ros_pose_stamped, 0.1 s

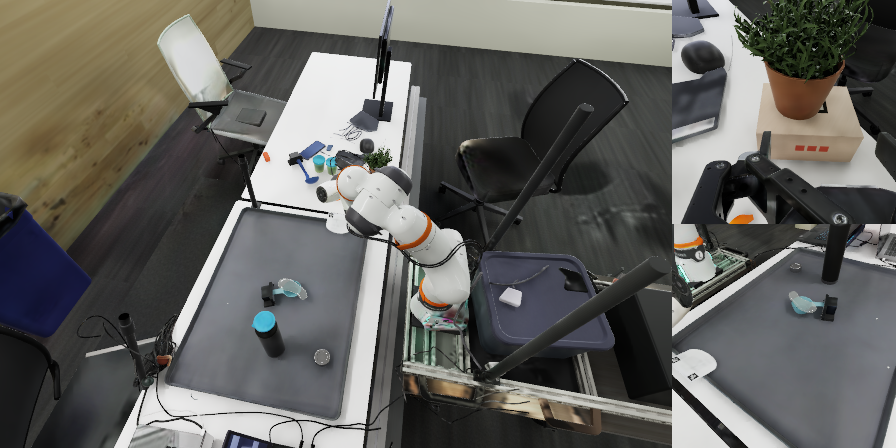R 324 -537 113, -46 -78 -42, -87 49 3, 88. Camera 261 591 1258, 11 -59 -80, -98 -19 1
pose: {position: {x: 0.3236, y: -0.5369, z: 0.1125}, orientation: {x: 0.432, y: -0.725, z: 0.258, w: 0.470}}
gripper: {position: 0.0876}

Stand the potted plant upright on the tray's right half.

pose: {position: {x: 0.3298, y: -0.5449, z: 0.1175}, orientation: {x: 0.429, y: -0.720, z: 0.278, w: 0.470}}
gripper: {position: 0.0872}
